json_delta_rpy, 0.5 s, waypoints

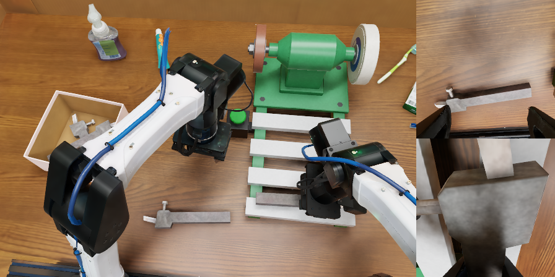R 204 -152 82, 2 21 -98, -100 3 -2, 24. L 280 67 145, -11 4 -99, -20 -98 -2, 57. Camera -4 2 846, 42 7 -91, 5 -100 -6

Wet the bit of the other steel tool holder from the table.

{"right": {"position": {"x": -17.2, "y": 1.0, "z": -9.3}, "rotation": {"roll": 1.4, "pitch": 3.1, "yaw": -2.2}, "grip": 0.00}, "left": {"position": {"x": -38.7, "y": 17.9, "z": 23.2}, "rotation": {"roll": -0.4, "pitch": -2.2, "yaw": -24.7}}}
